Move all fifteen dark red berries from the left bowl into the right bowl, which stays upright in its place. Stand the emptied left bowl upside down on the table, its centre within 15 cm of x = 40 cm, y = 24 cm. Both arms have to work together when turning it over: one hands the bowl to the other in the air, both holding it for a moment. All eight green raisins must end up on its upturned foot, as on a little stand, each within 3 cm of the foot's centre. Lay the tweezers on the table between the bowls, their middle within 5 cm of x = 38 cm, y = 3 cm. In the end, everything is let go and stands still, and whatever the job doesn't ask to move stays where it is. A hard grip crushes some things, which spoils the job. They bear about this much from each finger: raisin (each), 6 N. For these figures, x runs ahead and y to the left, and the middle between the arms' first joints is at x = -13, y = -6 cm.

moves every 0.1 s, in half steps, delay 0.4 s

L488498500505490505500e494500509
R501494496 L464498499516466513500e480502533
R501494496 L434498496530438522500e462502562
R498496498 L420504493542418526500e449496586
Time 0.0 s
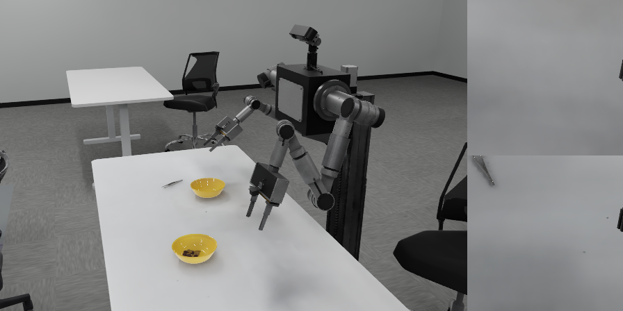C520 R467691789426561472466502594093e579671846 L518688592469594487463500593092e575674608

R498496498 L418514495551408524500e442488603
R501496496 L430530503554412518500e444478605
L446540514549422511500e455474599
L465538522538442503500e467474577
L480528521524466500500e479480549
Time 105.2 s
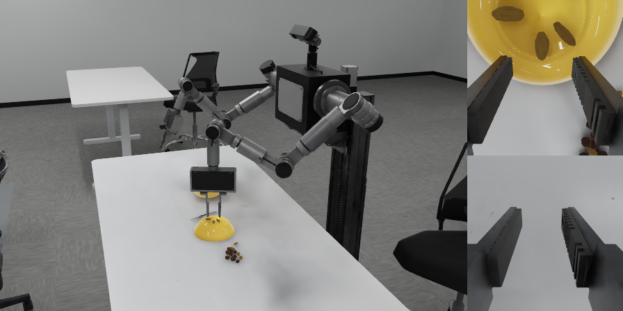C520 R415685768461591486466500594025e489663803 L483701630500600500600500497036e546656630

L631550321496476499500e586566441
L566522421496490499500e541528475
L513506486
hold
hold
hold
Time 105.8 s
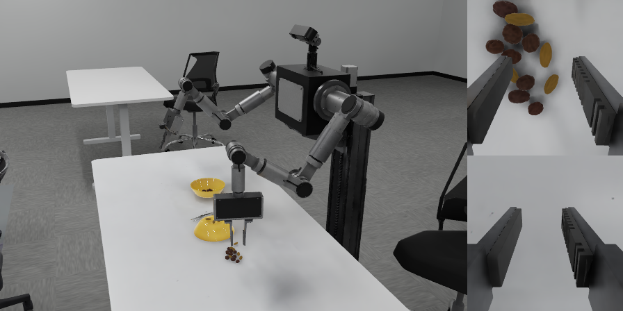C520 R415685768461591486466500594025e489663803 L506712596500600500599500511036e560668620

L500504500500498500484
L498508500500496500484
L498510500500496500491
L500508500500496500500
L500508502
L500508502500496500500
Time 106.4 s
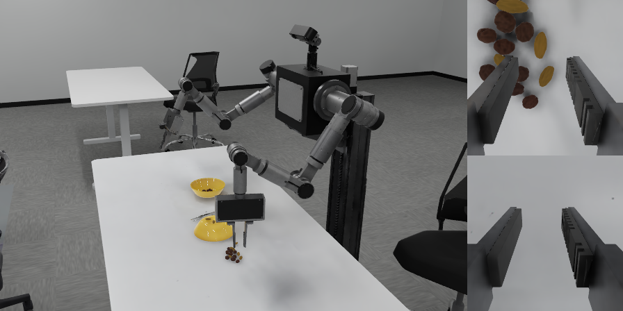C520 R415685768461591486466500594025e489663803 L506712595500600500599500512025e561668619

L500506500
L500506500
L500506500
L500506500500498500500
L500506500
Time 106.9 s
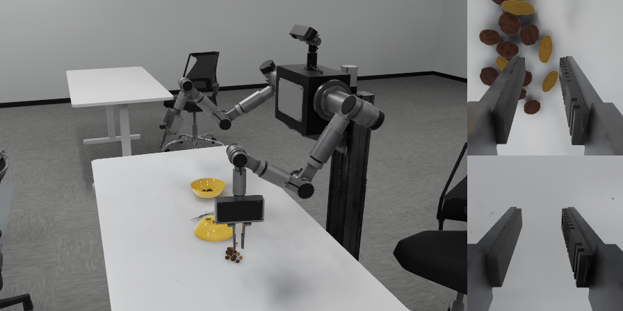C520 R415685768461591486466500594025e489663803 L505714595499600500599501515021e561669620

L500504500500498500500
L500504500
L500506500500498500500
L500506500500496500500
L500504502
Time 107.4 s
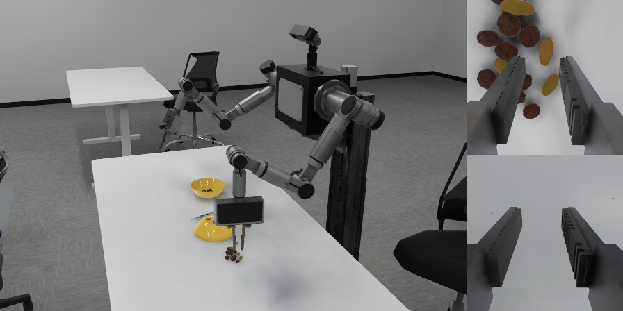C520 R415685768461591486466500594025e489663803 L505715595499600500599501516021e562669620

L500504502
L500506500500498498500
hold
hold
hold
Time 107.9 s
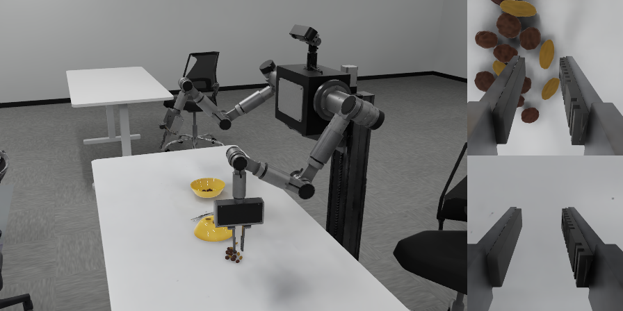C520 R415685768461591486466500594025e489663803 L505716595499600500598501518021e562669621

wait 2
L500502498
L501504496
L500512498
L500520500
L500516500
L500508500
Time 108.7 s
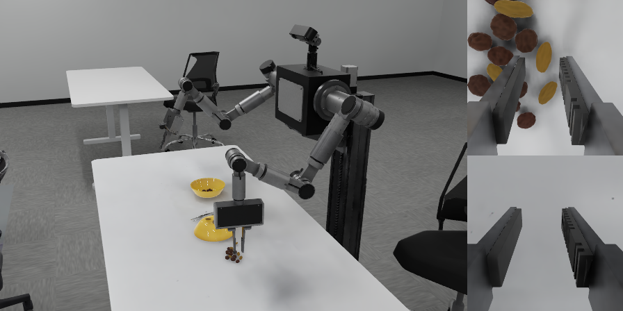C520 R415685768461591486466500594025e489663803 L505718596500600500598500519021e562670621

L500504500500500502489
L504506501500500500489
L504502501500500498494
hold
hold
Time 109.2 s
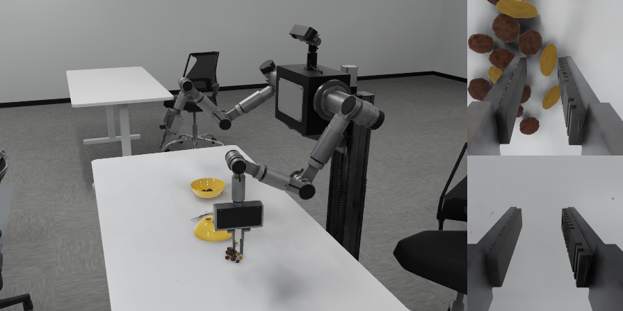C520 R415685768461591486466500594025e489663803 L504719595499600500598501519016e562670621

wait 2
L500490500
L500478500
L500444500
L498414500
L498408500
L498406500
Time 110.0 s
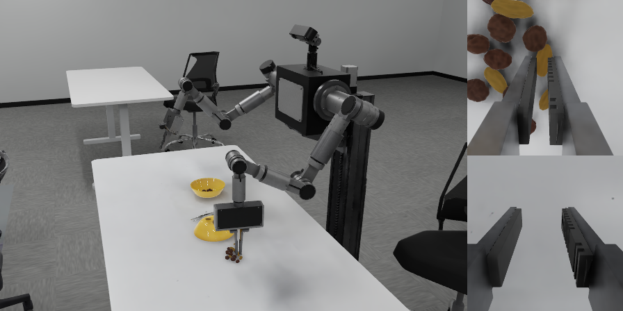C520 R415685768461591486466500594025e489663803 L505719595500600500598500519007e562669621

L498446500
L498486500
hold
hold
hold
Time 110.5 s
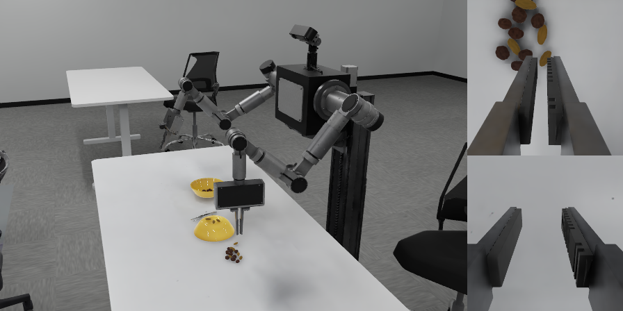C520 R415685768461591486466500594025e489663803 L505698595500600500598500520006e555663619

L500500500500500500530
L500500500500500500530
L500500498500500500520
L500500500500500500507
hold
hold
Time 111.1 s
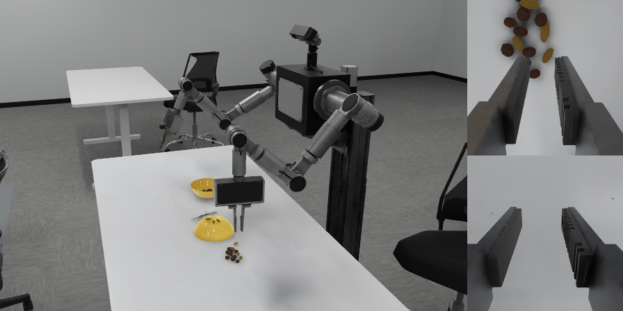C520 R415685768461591486466500594025e489663803 L505697595500600500598500519022e554662619

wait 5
L498528500500512500500e516514493
L498582500500534500500e546538482
L506596503500538500500e554542482
L507550503500518500500e528522491
L502512500
hold
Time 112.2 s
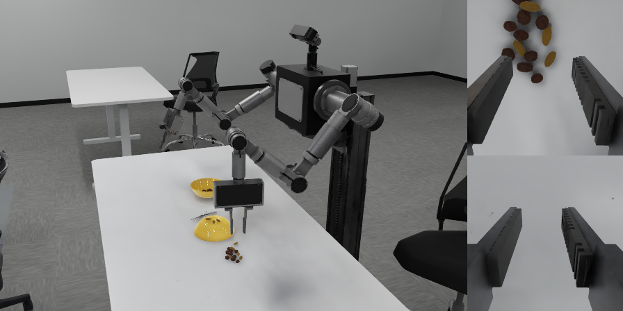C520 R415685768461591486466500594025e489663803 L504702595499600500599501512036e555663618

hold
hold
hold
L498512498500500500481
L498524498500500500481
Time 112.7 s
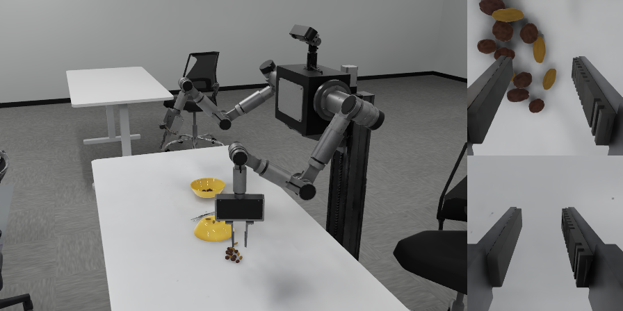C520 R415685768461591486466500594025e489663803 L506712596500600500600500500036e562668616

L499528496500500500489
L499522496
L500516498
L500518500
L500518500
L502516500
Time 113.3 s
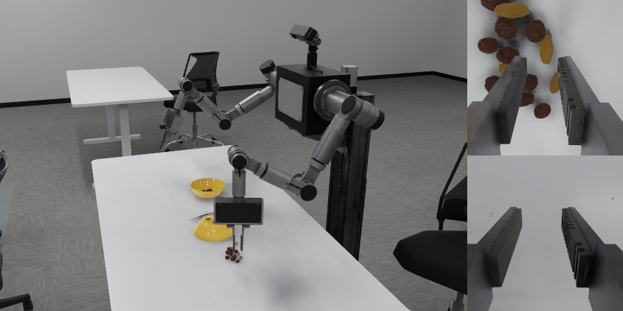C520 R415685768461591486466500594025e489663803 L505715595499600500600501500018e563669616

L502512500
L500508500
L500504500500500500490
L500500500500500500490
hold
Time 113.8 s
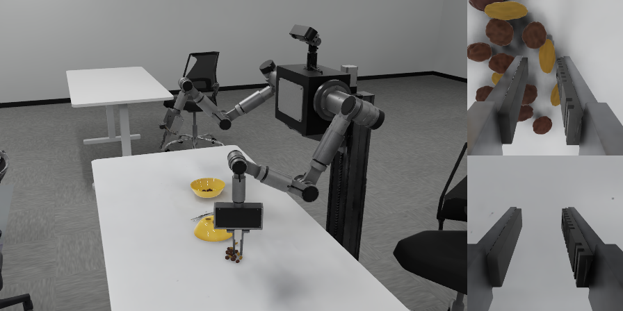C520 R415685768461591486466500594025e489663803 L504719595499600500600501500017e564670616

hold
hold
hold
L500488500
L500476500
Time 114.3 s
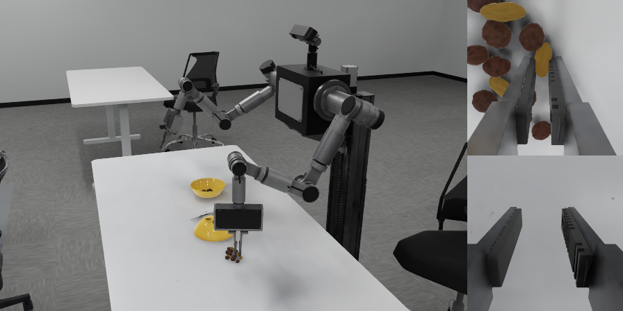C520 R415685768461591486466500594025e489663803 L505720595499600500600501500008e565670616

L500450500
L498430500
L496422499
L498422500
L500456500
L498488500
hold
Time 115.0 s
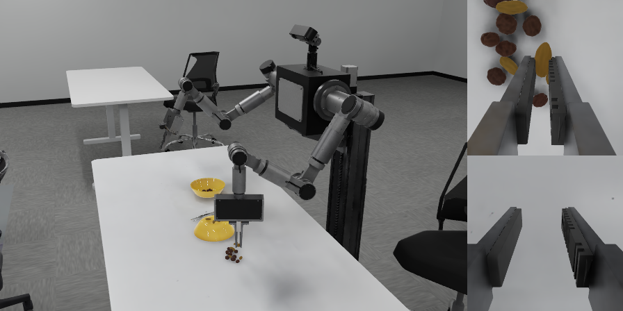C520 R415685768461591486466500594025e489663803 L505710595500600500600500499008e561667615

hold
hold
L497502506500496500500e497498506
L484504519502486500500e488496520
L469506537502474500500e477492538
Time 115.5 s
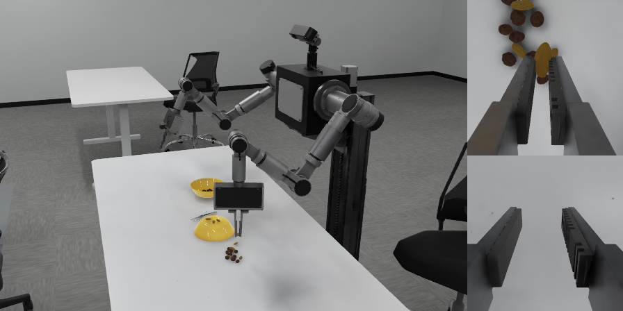C520 R415685768461591486466500594025e489663803 L505701594499600499600501499008e557664615

L457508555504464501500e469486557
L448506570504458499500e464480571
L444504583502456498500e463472579
L444498591500456500500e466468585
L449496596500458498500e469464588
L453492597498462498500e474460583
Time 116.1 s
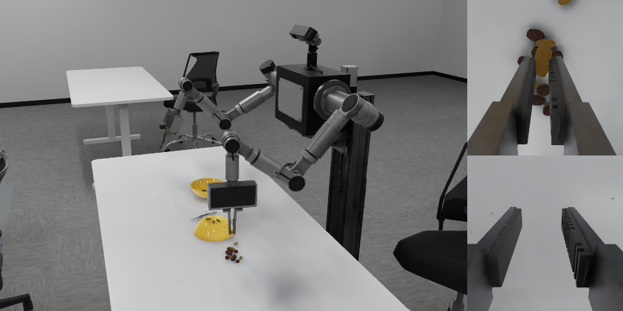C520 R415685768461591486466500594025e489663803 L498704604500600502597500522008e553662624

L461486590498466500500e482462576
L469486578498474502500e488466565
L476488561496482501500e493474548
L487492536498490500500e495484528
L495496513e498492510
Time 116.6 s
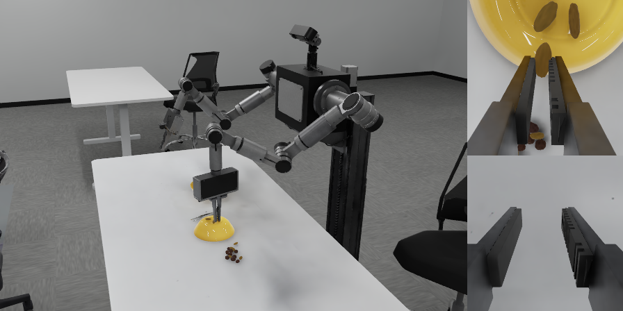C520 R415685768461591486466500594025e489663803 L485703628501600502581498559008e545653645

hold
hold
hold
hold
L498512500
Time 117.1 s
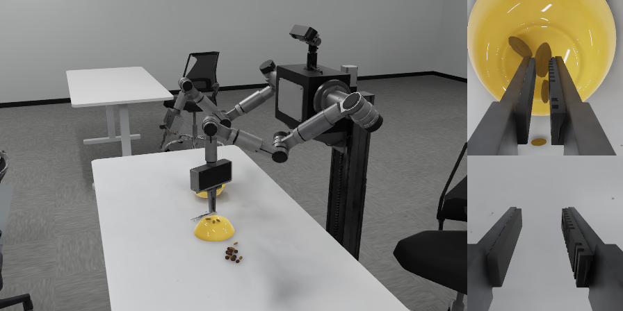C520 R415685768461591486466500594025e489663803 L481701639500600501574499568008e543648654

L496522501
L493524503
L496516501
L500510500e504514480
L500508500e504516478
L500506500500500500506
L502502500500500500506
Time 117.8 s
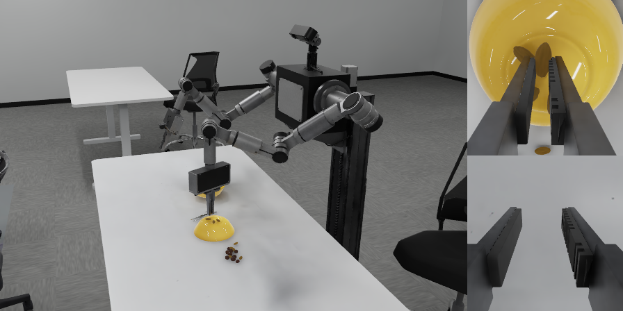C520 R415685768461591486466500594025e489663803 L479704639499600500573500568008e543649654

hold
hold
hold
hold
L500488500
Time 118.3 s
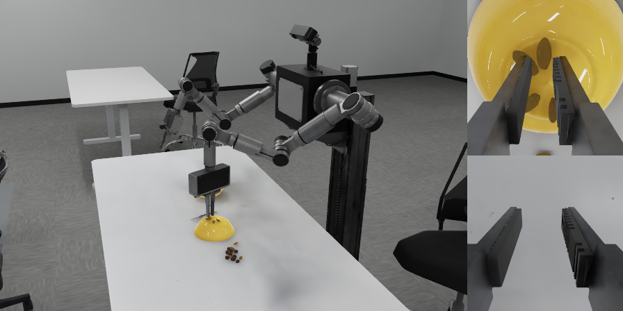C520 R415685768461591486466500594025e489663803 L479705639499600500573500568013e544651651

L500476500
L500456500500500500540
L498440502500500500540
L498460502500500500530e490488486
L498488500500500500517e497500485
hold
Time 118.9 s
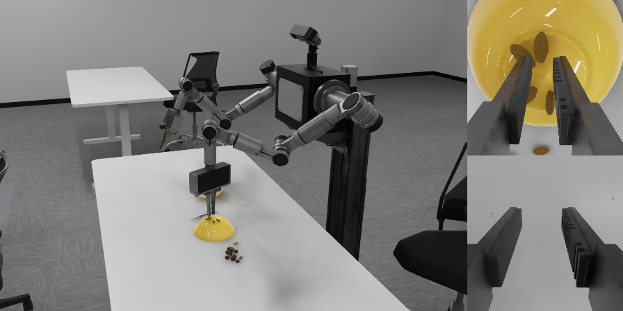C520 R415685768461591486466500594025e489663803 L480703638500600500573500568018e543650651

hold
hold
hold
L509512473502492500500e506512489
L531542400504474499500e517536454
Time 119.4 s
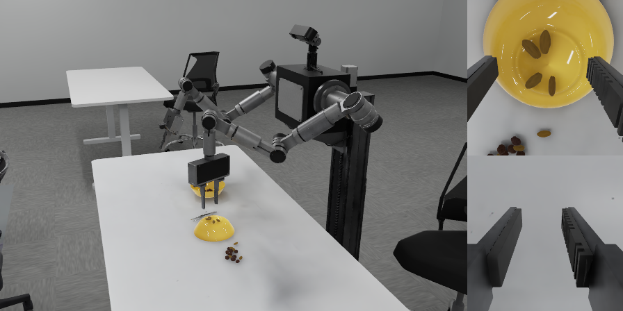C520 R415685768461591486466500594025e489663803 L479695639499600500573501568053e542648648

L564570319502452498500e532556418
L594572278498442498500e545564403
L606556292496446499500e547552411
L579530358496462501500e535534441
L535512441498484500500e517514477
L508504489
hold
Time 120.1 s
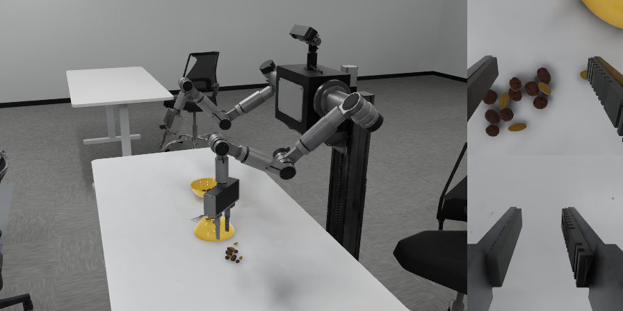C520 R415685768461591486466500594025e489663803 L494708601500600502545499589053e547657634

hold
hold
L498512500500498500484
L498524500500496500484
L500528500500496500492
L500520500
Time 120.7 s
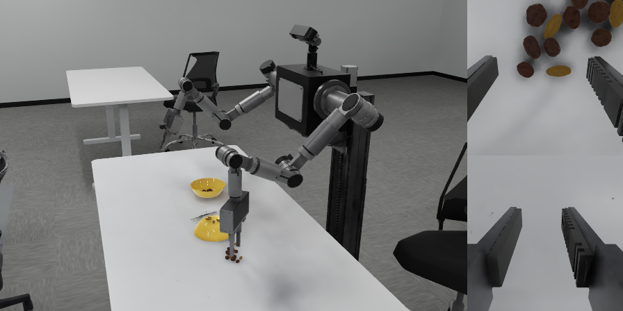C520 R415685768461591486466500594025e489663803 L502712588500600500534500594053e552661628

L500516500
L500516500
L500518500
L500516500
L500510500
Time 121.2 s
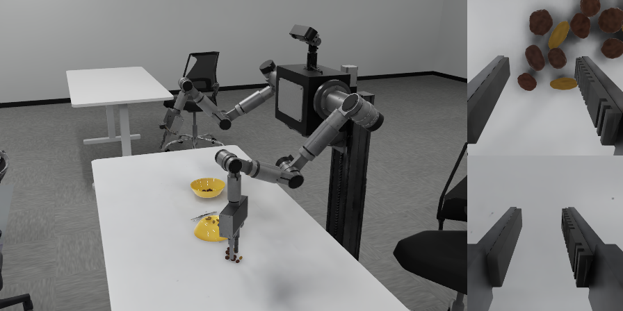C520 R415685768461591486466500594025e489663803 L501716588500600500533500595039e553662628

L500508500
L500504500500498500477
L502502500500498500477
L500500500500500500486
L500500500500500500494
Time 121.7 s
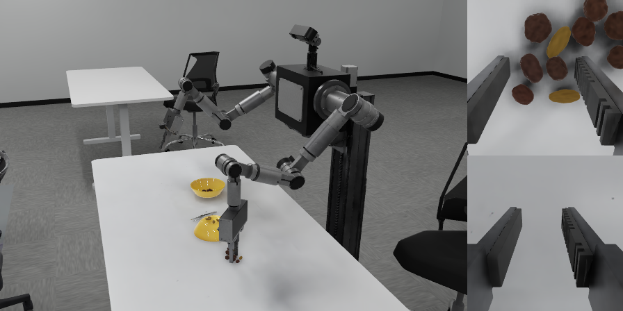C520 R415685768461591486466500594025e489663803 L501720588500600500533500594039e554663628

L500500500500500500494
L500500500498500500494
L500488500498500500504
L500476500
L500458500
L500444500
L498466498
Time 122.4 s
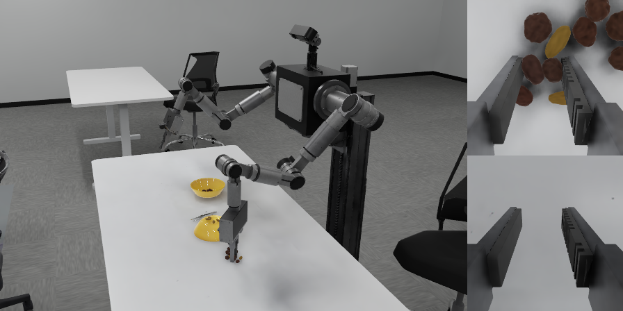C520 R415685768461591486466500594025e489663803 L501720588500600500532500595023e554663628

L498490498
hold
hold
hold
L493500503500502502500e500500500
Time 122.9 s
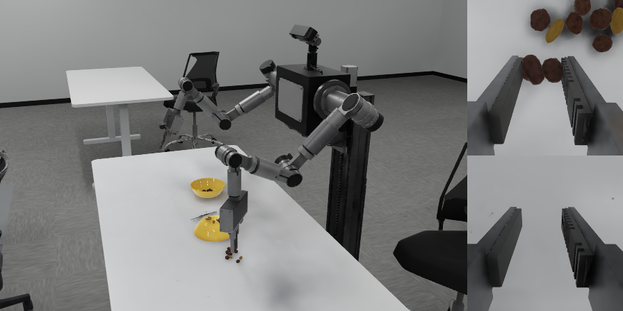C520 R415685768461591486466500594025e489663803 L501711588500600500531500595022e551661628

L479496512497504504500e499500504
L458492527497508507500e497498506
L439490542494512509500e494498509
L424488559492516513500e493496513
L412484579493520515500e493496517
L408482603495524517500e490494519
L406482623496526520500e492494521
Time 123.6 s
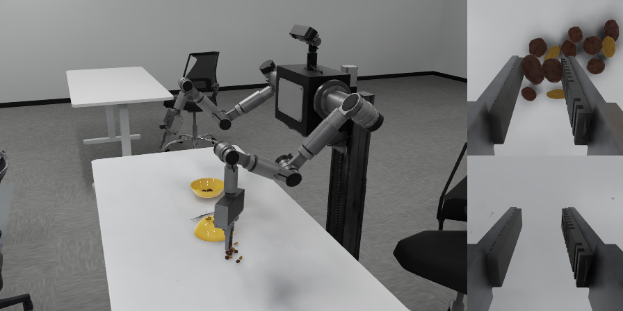C520 R415685768461591486466500594025e489663803 L495710592496600497536504593022e551661629

L412482644499526518500e490494522
L423484663499528518500e489492526
L438486678501530518500e491494529
L457488685505528517500e491492529
L476492693506528513500e490490531
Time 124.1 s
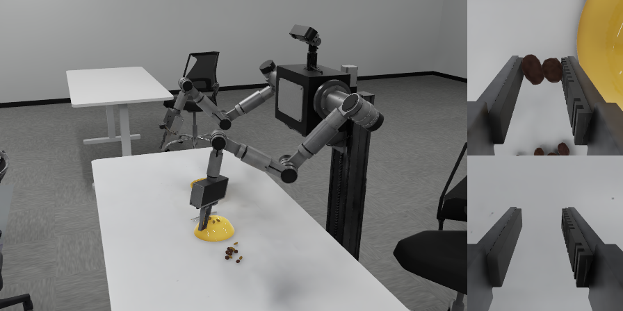C520 R415685768461591486466500594025e489663803 L471705618479598494552516584022e549659633

L495498690506528511500e492490531
L513502683508528510500e494492531
L529506670509524506500e494492529
L538508654507522503500e495490528
L543508630506520503500e496492524
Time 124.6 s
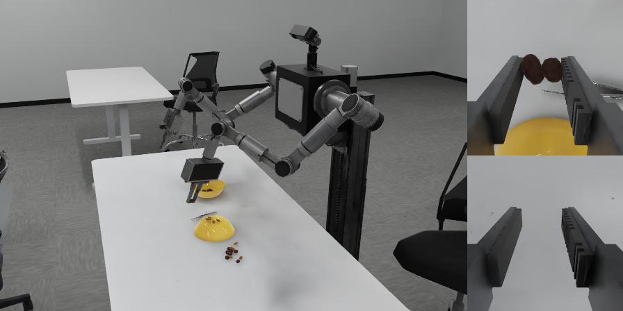C520 R415685768461591486466500594025e489663803 L459702666464593504569524568022e546657641

L544510612506516501500e498494522
L541512587504512501500e499494518
L531508561502510500500e500496512
L518504534e501498506
L508502514e500500502
